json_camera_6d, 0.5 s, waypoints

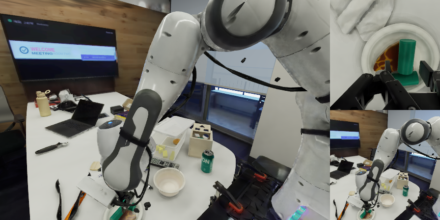R -173 364 552, -2 94 33, -88 -18 44, 47. Camera 609, 3 -94 -34
{"arm": {"position": [-0.173, 0.364, 0.552], "rotation": [-0.472, 0.282, -0.835, -0.881, -0.175, 0.439], "gripper": 0.047}}

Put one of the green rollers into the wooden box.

{"arm": {"position": [-0.183, 0.374, 0.557], "rotation": [-0.493, 0.283, -0.822, -0.870, -0.186, 0.457], "gripper": 0.048}}
